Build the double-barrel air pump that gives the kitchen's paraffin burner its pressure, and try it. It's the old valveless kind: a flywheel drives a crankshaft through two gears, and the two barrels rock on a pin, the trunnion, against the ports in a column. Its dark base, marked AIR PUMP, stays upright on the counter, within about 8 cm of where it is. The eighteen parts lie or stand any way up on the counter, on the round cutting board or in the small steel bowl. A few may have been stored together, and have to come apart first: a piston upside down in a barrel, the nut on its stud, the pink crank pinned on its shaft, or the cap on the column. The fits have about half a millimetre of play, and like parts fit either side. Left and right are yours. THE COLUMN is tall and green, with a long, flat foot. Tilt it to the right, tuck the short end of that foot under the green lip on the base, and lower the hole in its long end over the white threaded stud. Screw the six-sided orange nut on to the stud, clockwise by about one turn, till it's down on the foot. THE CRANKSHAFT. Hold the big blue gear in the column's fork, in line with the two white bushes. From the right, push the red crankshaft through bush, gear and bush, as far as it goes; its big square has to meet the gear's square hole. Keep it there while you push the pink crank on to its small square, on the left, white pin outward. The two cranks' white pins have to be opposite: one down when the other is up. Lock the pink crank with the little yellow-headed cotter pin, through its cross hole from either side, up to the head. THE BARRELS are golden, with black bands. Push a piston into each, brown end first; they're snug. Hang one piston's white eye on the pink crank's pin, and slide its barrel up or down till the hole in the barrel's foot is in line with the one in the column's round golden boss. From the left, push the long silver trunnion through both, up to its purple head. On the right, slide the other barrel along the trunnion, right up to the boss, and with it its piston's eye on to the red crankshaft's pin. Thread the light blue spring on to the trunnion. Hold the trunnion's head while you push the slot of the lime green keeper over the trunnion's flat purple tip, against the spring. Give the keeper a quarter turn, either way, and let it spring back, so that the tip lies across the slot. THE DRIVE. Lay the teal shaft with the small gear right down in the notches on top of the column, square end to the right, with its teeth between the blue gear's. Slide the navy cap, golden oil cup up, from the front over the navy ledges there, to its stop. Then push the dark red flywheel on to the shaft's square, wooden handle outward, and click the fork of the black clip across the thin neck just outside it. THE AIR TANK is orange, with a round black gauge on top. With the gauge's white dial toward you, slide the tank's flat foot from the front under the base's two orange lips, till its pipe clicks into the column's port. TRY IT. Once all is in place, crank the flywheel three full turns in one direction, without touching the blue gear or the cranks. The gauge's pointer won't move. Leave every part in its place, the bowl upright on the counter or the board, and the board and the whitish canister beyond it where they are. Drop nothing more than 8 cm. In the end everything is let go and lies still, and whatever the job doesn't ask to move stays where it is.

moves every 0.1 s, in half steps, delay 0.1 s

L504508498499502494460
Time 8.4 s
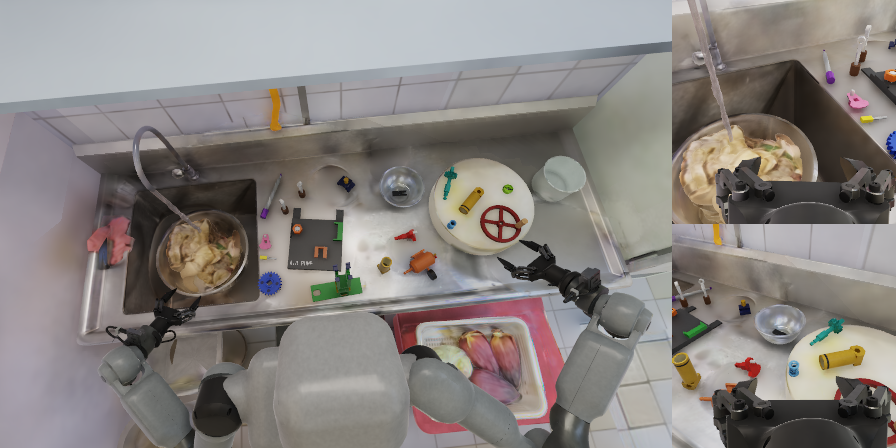C571 R630752318453559565581499559090e623727191 L380790290523558578596499473089e420765169

L509514495497504488460
L519532492495508475466e457472487
L527544491492514465485e441462489
L538540517491524471495
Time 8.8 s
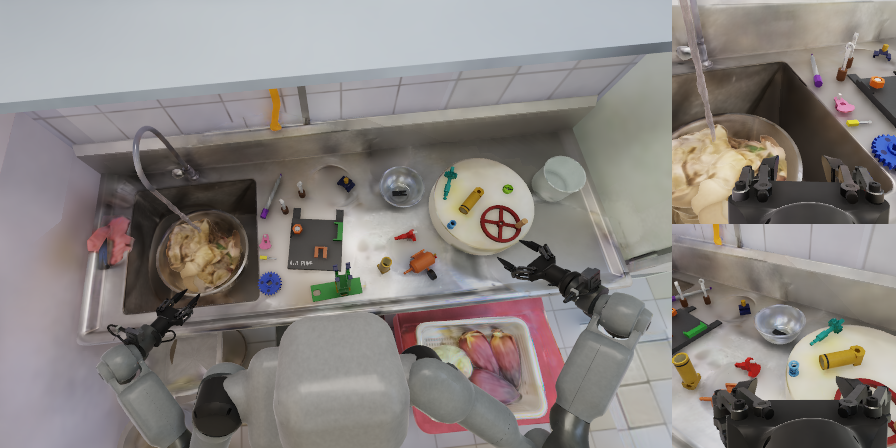C571 R630752318453559565581499559090e623727191 L384793289534556576594486468049e415763169

L550518552496530479500
L565496580503538490500e396476560
L570492587503540494500e385462571
L573494583500544500500
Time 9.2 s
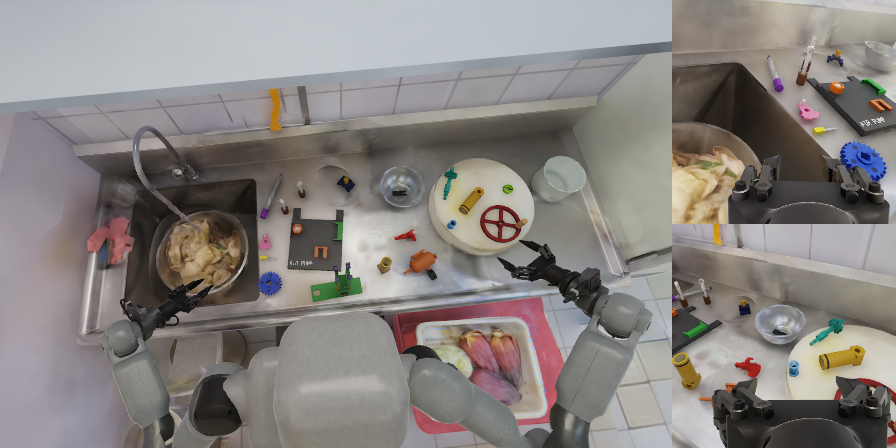C571 R630752318453559565581499559090e623727191 L395794301557551564581475448046e398759178

L575494581500544502500
L576494575497548508500e397444623
L575498567492552513500e397426637
L564508556487556521500
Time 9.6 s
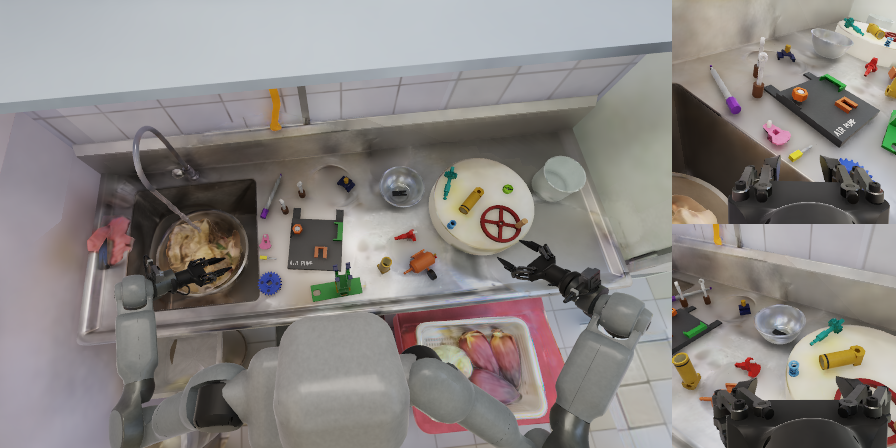C571 R630752318453559565581499559090e623727191 L412793318574556538557477421046e378751205

L562514552487558521500
L568510556489554521500
L576508559490552517500e500460671
L589500561496546514500e501438657
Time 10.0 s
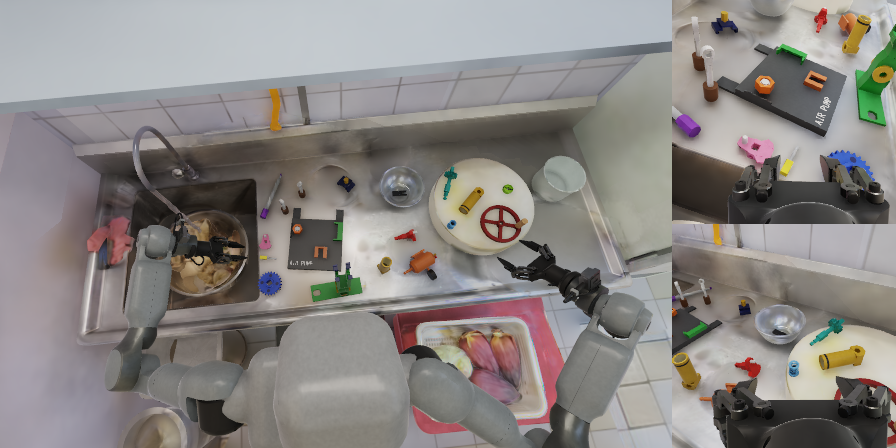C571 R630752318453559565581499559090e623727191 L425795326575566507529476407046e373745233

L590502559500544516500e517436649
L602494558504540517500
L600494556508536517500
L598510558516530520500
